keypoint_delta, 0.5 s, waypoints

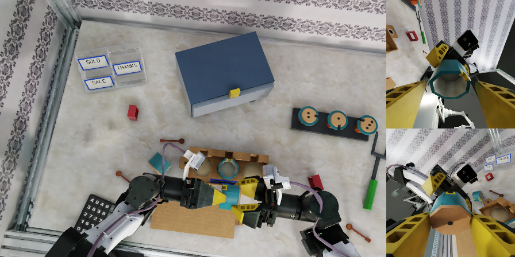R 102 739 15, -99 7 15, 16 65 75, 58. L 65 740 17, 98 -6 -16, -7 -99 -7, 81. Camera 946, 0 97 24, 100 0 0

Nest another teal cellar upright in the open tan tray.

R500499500507527531494474470 L501500501503543505496460499
